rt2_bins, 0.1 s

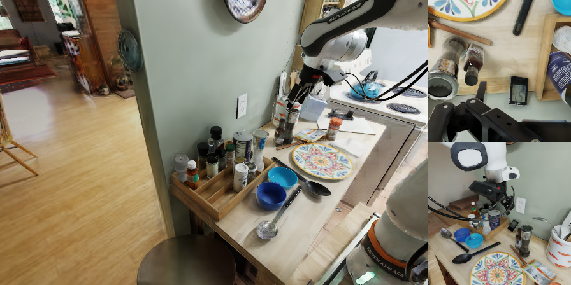R 483 -205 272, 19 11 -98, -14 99 8, 88. Camera 29 536 644, 67 -48 -57, -59 -81 0

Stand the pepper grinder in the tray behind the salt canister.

0 131 119 128 126 124 129 0
